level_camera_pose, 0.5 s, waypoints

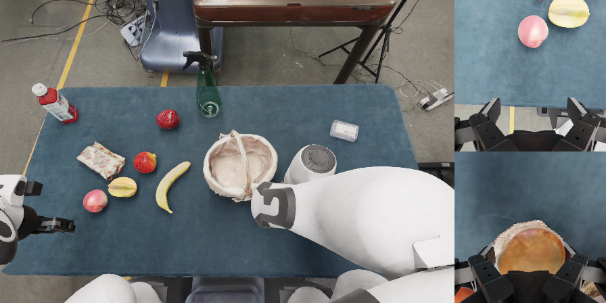R 181 814 195, 3 100 1, -99 3 -15, 79. L -456 650 71, 0 100 -1, 100 0 4, 85. Camera 852, -3 92 39, 100 3 0
R545704299503600501401503485079 L386662268500600499600500504085

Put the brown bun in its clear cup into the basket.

R545687300484598509411490456079
